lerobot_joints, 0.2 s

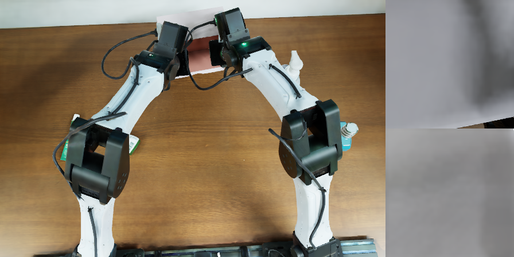R joints 18 128 108 -33 8 9, 561 -89 118, 61 5 -79, 11 -99 2, 54. L joints -24 125 102 -32 -11 -19, 530 60 121, 61 -6 -79, -1 -100 7, 53. Camera 22 29 899, 36 -2 -93, -5 -100 0
{"right_j1.pos": 18.3, "right_j2.pos": 128.4, "right_j3.pos": 107.7, "right_j4.pos": -32.9, "right_j5.pos": 8.2, "right_j6.pos": 8.9, "right_grip.pos": 53, "left_j1.pos": -23.7, "left_j2.pos": 124.7, "left_j3.pos": 102.5, "left_j4.pos": -31.6, "left_j5.pos": -10.9, "left_j6.pos": -19.0, "left_grip.pos": 52}

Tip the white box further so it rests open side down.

{"right_j1.pos": 18.5, "right_j2.pos": 128.2, "right_j3.pos": 108.7, "right_j4.pos": -33.1, "right_j5.pos": 7.4, "right_j6.pos": 9.7, "right_grip.pos": 28, "left_j1.pos": -21.4, "left_j2.pos": 125.0, "left_j3.pos": 103.5, "left_j4.pos": -33.1, "left_j5.pos": -17.2, "left_j6.pos": -20.1, "left_grip.pos": 28}
